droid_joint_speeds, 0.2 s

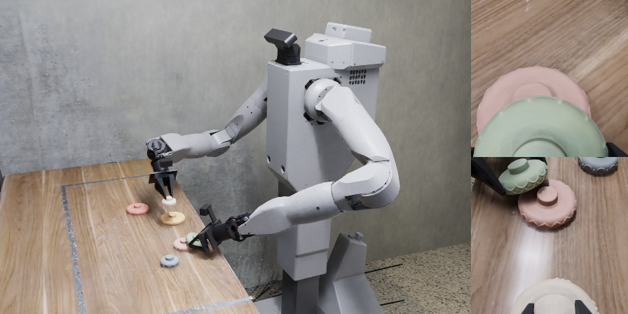R joints -32 -32 37 96 -10 -31 66, 570 0 121, 1 81 -58, 100 -1 0, 21. L joints 48 71 -85 -111 61 0 1, 531 194 32, 60 -65 -46, -74 -67 -2, 66. Torso joints -275. Base. Camera 1016 1689 903, -36 -87 -34, -92 39 0

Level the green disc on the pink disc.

[0.00, 0.00, 0.00, 0.00, 0.00, 0.00, 0.00, 0.82, 0.33, 0.07, 0.10, -0.18, 0.17, 1.03, 0.15, 0.32, 0.000, 0.000, 0.000, 0.00]
